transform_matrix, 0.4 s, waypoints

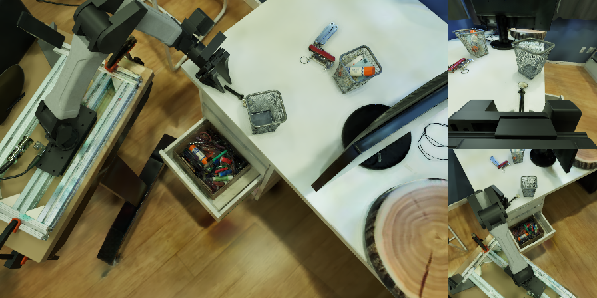R 293 359 12, 90 -17 -41, -17 -98 3, 34. Camera 508 -100 1031, -12 26 -96, 90 43 0
matrix: 0.408 -0.172 0.897 0.293 -0.039 -0.985 -0.171 0.359 0.912 0.035 -0.408 0.012; gripper: 0.034

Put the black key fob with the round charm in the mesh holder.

matrix: 0.401 -0.170 0.900 0.295 -0.041 -0.985 -0.168 0.360 0.915 0.030 -0.402 0.011; gripper: 0.033
